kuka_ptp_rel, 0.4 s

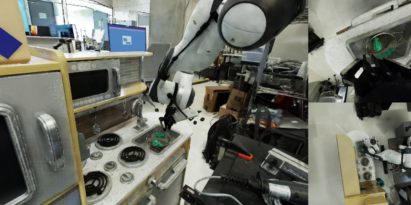R joints 6 73 -26 -82 64 159 -42, 680 -241 40, 26 -9 -96, 28 96 -1, 28. Camera 248 398 484, 60 -72 -36, -75 -66 5

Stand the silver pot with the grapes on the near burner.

PTP_REL {A1 0.50, A2 0.18, A3 -0.89, A4 -0.26, A5 -0.87, A6 -1.27, A7 1.82}
GRIP(28.0)
